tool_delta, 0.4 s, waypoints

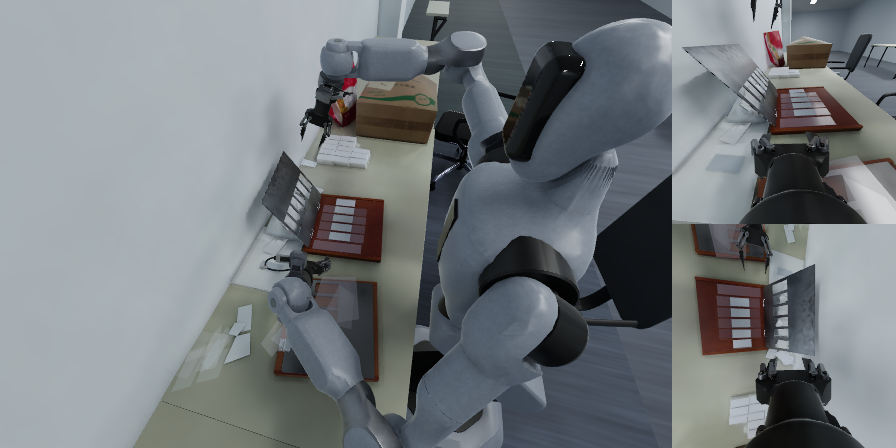R -87 599 950, -32 94 5, -93 -33 14, 60. L -68 827 632, 15 53 84, 98 0 -18, 83. Camera 876, 0 73 68, 100 0 0

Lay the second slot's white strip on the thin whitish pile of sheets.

R500500500500500500501 L547556580502501498499
